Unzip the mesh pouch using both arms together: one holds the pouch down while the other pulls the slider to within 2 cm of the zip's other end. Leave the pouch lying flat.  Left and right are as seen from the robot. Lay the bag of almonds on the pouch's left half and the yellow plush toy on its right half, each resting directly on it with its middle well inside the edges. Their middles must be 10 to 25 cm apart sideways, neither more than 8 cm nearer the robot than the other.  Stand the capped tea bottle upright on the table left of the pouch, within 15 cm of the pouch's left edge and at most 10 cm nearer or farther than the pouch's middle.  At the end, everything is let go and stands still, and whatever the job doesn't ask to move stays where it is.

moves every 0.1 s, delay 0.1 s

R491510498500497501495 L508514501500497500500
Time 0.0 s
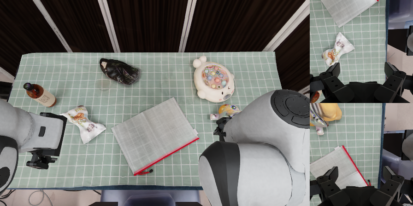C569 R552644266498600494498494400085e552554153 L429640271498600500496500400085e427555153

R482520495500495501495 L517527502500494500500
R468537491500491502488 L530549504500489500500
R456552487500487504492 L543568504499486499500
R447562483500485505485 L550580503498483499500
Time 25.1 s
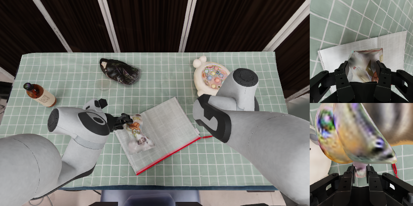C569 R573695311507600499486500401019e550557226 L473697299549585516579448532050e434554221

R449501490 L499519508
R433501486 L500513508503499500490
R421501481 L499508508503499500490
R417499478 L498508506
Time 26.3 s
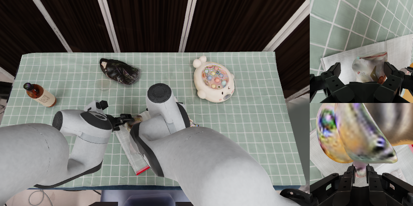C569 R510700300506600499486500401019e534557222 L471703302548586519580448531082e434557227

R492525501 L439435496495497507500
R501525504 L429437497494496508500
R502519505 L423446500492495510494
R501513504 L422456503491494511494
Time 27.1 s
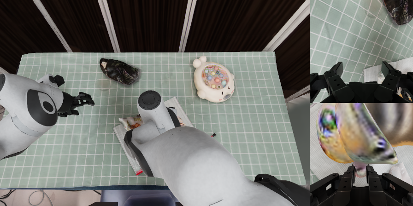C569 R505707299507600499487500401019e530560226 L429678314530594514586467540074e425550212

R501505503 L426471522491493512495
R501505503 L425473524490493512500
R501505503 L424475525490493513500
R501504502 L423475526490493513500
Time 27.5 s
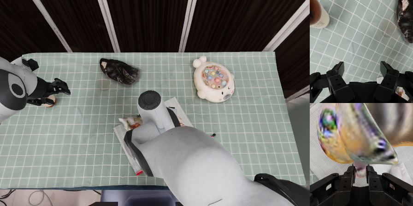C569 R505707299507600499487500401019e530560226 L407668322519598510586479545069e421551215

R501504502 L423475525490493513500
R501503501 L424475524491492513500
R501503501 L435477520492493512495
R501502500 L445480516492493511495
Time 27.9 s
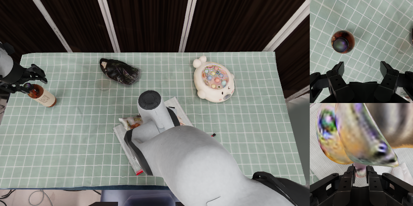C569 R505707300507600499486500401019e529561227 L385662331508600506586490550069e417555223

L465485507493494508495
L480489500494495506500
L489491494495496504500
L493491490496496504500
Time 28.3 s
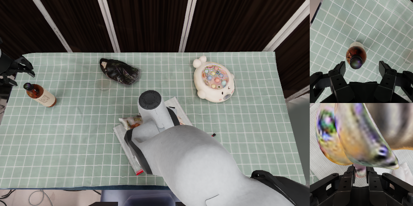C569 R505708300506600499485500401019e529561227 L375660337503600503585496552064e414559229

L494490488496496504500
L495490490497497503500
L498491492498498502500
L500493494
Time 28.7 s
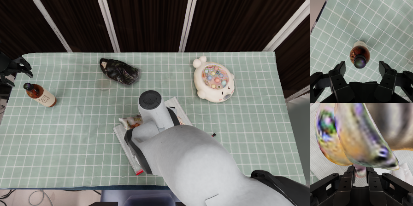C569 R505708300506600499486500401019e529561227 L373659335501600500584499554064e414559229

L502495495
L503498497
L503501497
L502503497
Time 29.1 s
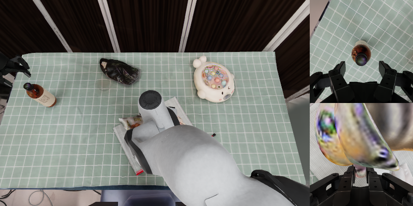C569 R505708300506600499486500401019e529561227 L373657335500600499584500555064e414558228

L501503497
L500502497
hold
hold
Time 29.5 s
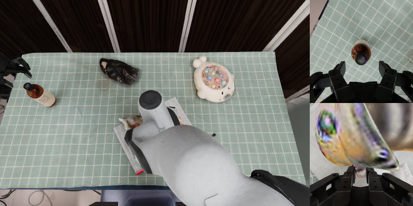C569 R505708300506600499486500401019e529561227 L374658334500600499584501555064e415558228

hold
hold
L500500502
L500501502
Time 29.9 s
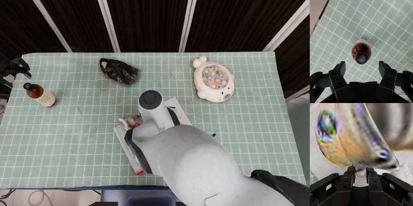C569 R505708300506600499486500401019e529561227 L374657334500600499584501555064e415558228

L500501502
hold
hold
R500498499500500500525 L501512499
